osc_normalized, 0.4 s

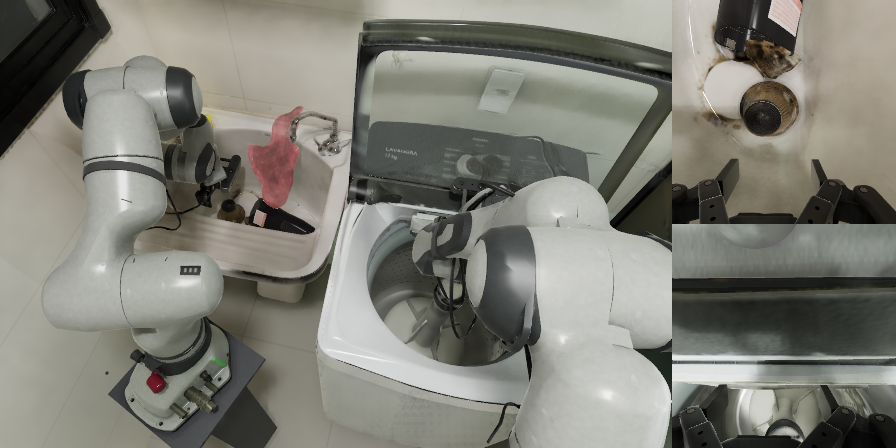R 592 -41 342, 40 15 -90, 37 -93 1, 88. L 422 696 134, -3 8 -100, -94 -34 0, 72. Camera -61 -96 1282, 45 29 -84, 55 -84 0

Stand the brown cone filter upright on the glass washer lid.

[-0.253, -0.039, 0.237, 0.008, -0.022, 0.152, -1.00, 0.111, -0.071, 0.004, -0.102, -0.045, 0.232, -0.63]
